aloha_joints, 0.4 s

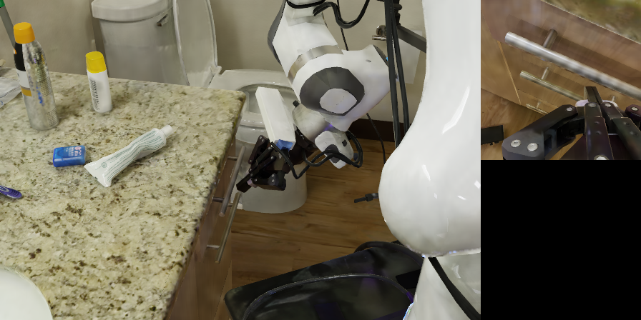R joints -89 31 -5 -132 89 140 10, 498 66 -96, 24 62 -74, 97 -19 16, 1. Camera -308 380 610, 75 -28 -60, -35 -93 0
[-1.560, 0.542, -0.083, -2.310, 1.553, 2.439, 0.173, 0.01]

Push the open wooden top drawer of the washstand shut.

[-1.569, 0.578, -0.062, -2.264, 1.588, 2.407, 0.135, 0.00]
